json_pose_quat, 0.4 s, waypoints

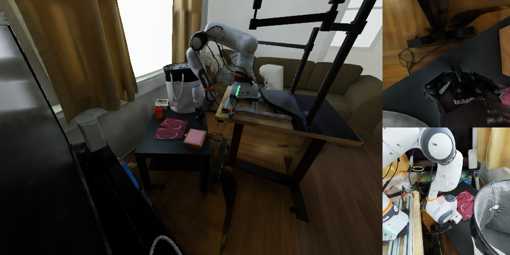R 285 39 14, -18 4 -98, 20 98 0, 14. Camera -36 1172 744, 29 -78 -55, -94 -35 0
{"arm": {"position": [0.285, 0.039, 0.014], "rotation": [0.091, -0.101, -0.991, -0.009], "gripper": 0.014}}

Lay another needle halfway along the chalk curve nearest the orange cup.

{"arm": {"position": [0.290, 0.038, 0.036], "rotation": [0.086, -0.109, -0.990, -0.008], "gripper": 0.000}}
